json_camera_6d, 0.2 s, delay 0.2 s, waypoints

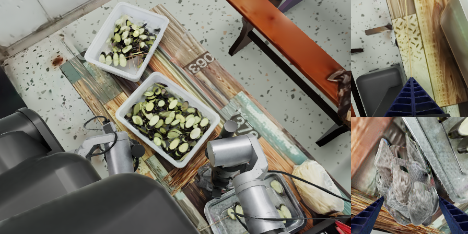R 140 214 883, 4 46 89, -14 88 -45, 102. L -189 130 929, -16 7 98, 87 -46 17, 2. Camera 930, 0 -34 -94
{"right": {"position": [0.140, 0.214, 0.883], "rotation": [0.990, 0.106, -0.097, -0.139, 0.882, -0.451], "gripper": 0.102}, "left": {"position": [-0.189, 0.130, 0.929], "rotation": [-0.463, -0.886, -0.012, 0.872, -0.458, 0.172], "gripper": 0.002}}

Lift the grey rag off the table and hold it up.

{"right": {"position": [0.138, 0.215, 0.891], "rotation": [0.991, 0.103, -0.089, -0.132, 0.884, -0.448], "gripper": 0.103}, "left": {"position": [-0.189, 0.130, 0.929], "rotation": [-0.453, -0.891, -0.007, 0.879, -0.448, 0.165], "gripper": 0.000}}
